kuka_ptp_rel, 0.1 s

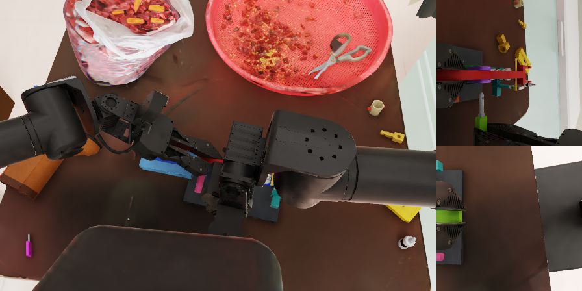R joints -73 -43 86 -134 16 10 94, 277 -44 126, 1 1 -100, 14 99 1, 18. L joints -66 52 -88 -99 47 4 -45, 384 -12 111, -12 -86 -50, -99 14 0, 14. Camera 73 -45 819, 45 4 -89, 9 -100 0

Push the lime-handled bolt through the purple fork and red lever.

R: GRIP(3.8)
L: GRIP(1.9)
